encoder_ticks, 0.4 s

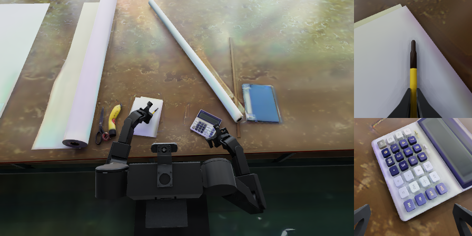R joints 12 35 -3 -107 -37 25 50, 346 -282 52, 60 38 -71, 54 -84 0, 98. L joints 24 -13 -17 76 20 -28 -55, 525 120 18, 51 -42 -75, -65 -76 -2, 7. Camera -150 -34 1213, 47 -2 -88, -3 -100 1
2181,2449,2009,831,1622,2336,2612,98,2316,1897,1860,2912,2280,1727,1427,7

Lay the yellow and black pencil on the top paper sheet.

2183,2454,2009,841,1625,2340,2606,100,2311,1887,1872,2946,2305,1731,1394,0
